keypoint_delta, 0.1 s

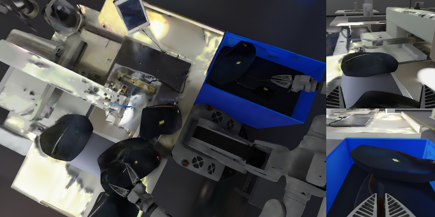R 709 1454 415, -84 44 31, 35 -1 94, 9. L -233 1252 -160, -72 37 59, 63 -1 78, 119. Camera 1462, 0 99 15, 100 0 0

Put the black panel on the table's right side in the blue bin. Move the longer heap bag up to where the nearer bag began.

R504509509505500511499500494 L500500500503500503497500496
